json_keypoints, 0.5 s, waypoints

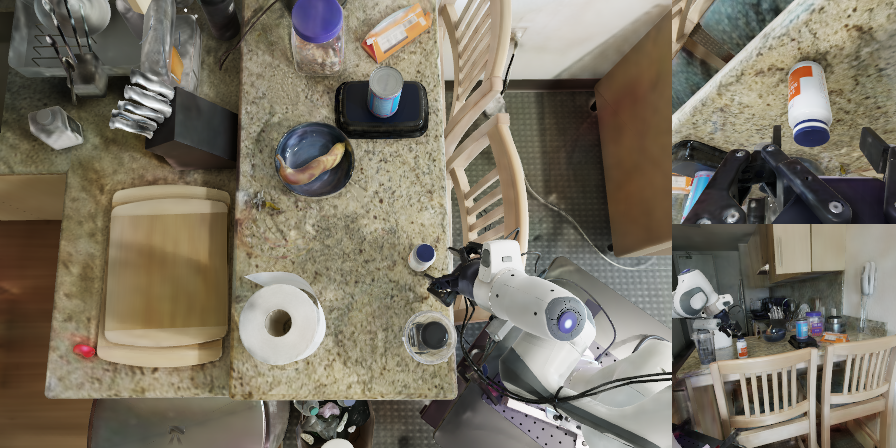R 442 5 127, 53 -5 -84, 9 100 0, 71. Camera 502 263 1253, 14 -17 -98, -79 -61 -1
{"arm": {"points": [377.9, 11.3, 228.4, 437.6, -40.5, 127.2, 446.2, 50.5, 127.0]}}

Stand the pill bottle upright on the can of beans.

{"arm": {"points": [411.4, 4.8, 169.1, 470.9, -47.5, 67.8, 479.6, 44.5, 67.6]}}
